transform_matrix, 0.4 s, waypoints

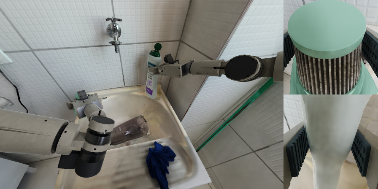R 806 -62 206, 74 54 -41, 59 -81 1, 34. L 697 288 105, 66 63 -42, 64 -76 -14, 57. Base. Camera 377 -2 445, 71 0 -70, 0 -100 0
right matrix: 0.327 0.592 0.737 0.806 0.248 -0.806 0.537 -0.062 0.912 0.007 -0.410 0.206; gripper: 0.034
left matrix: 0.401 0.639 0.656 0.697 0.175 -0.757 0.630 0.288 0.899 -0.138 -0.415 0.105; gripper: 0.057
base: 0.000 0.000 0.000

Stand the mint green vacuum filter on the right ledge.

right matrix: 0.326 0.591 0.738 0.804 0.246 -0.807 0.537 -0.062 0.913 0.006 -0.409 0.212; gripper: 0.000
left matrix: 0.400 0.639 0.657 0.696 0.174 -0.757 0.630 0.287 0.900 -0.137 -0.414 0.112; gripper: 0.016
